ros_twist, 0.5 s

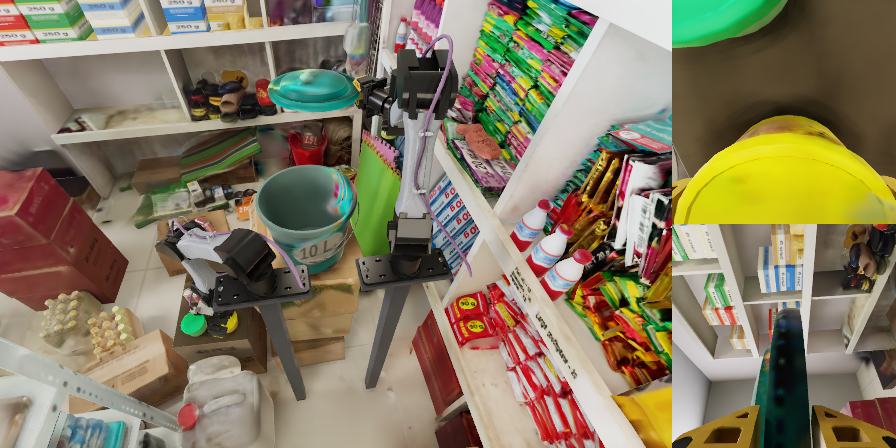R 527 -147 187, 87 49 -2, -5 4 -100, 21. L 176 382 -481, 4 15 -99, 96 -28 -1, 81. Camera -373 54 638, 64 -10 -76, -15 -99 0

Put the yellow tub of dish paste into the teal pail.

right_twist: {linear: {x: 0.000, y: 0.000, z: 0.000}, angular: {x: 0.00, y: 0.00, z: 0.00}}
right_gripper: {position: 0.000}
left_twist: {linear: {x: -0.004, y: -0.013, z: 0.182}, angular: {x: -0.02, y: 0.03, z: -0.04}}
left_gripper: {position: 0.040}
